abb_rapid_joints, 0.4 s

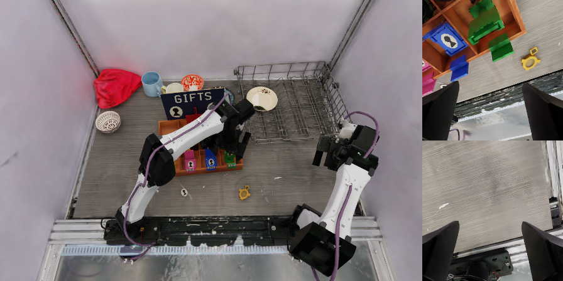R joints -34 54 55 -59 -9 -14, 189 -404 183, 52 -15 -84, -28 -96 0, 80. L joints -53 129 124 -78 3 -29, 248 -52 135, 4 -11 -99, -39 -92 9, 80. Camera -167 -5 978, 50 1 -87, -1 -100 -2
T_ROB_R: MoveAbsJ [-34.2,54.5,54.8,-58.5,-9.3,-14.5], vmax, fine, tool0;
T_ROB_R: g_MoveTo 79.6;
T_ROB_L: MoveAbsJ [-52.7,128.7,124.0,-78.2,2.7,-28.6], vmax, fine, tool0;
T_ROB_L: g_MoveTo 80.0;

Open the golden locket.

T_ROB_R: MoveAbsJ [-34.1,53.8,57.0,-59.7,-10.5,-15.7], vmax, fine, tool0;
T_ROB_R: g_MoveTo 79.3;
T_ROB_L: MoveAbsJ [-62.0,136.9,132.3,-82.7,1.1,-34.5], vmax, fine, tool0;
T_ROB_L: g_MoveTo 80.3;
